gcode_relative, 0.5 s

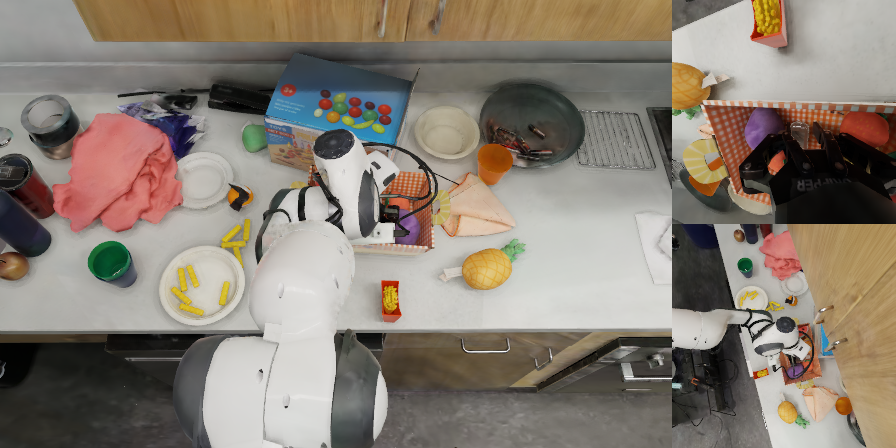R 676 -115 36, 3 -25 -97, 6 97 -24, 44. Camera 157 -56 1073, 46 2 -89, 4 -100 0

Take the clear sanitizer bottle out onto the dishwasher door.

G91 G1 X0.4 Y0.1 Z-0.3
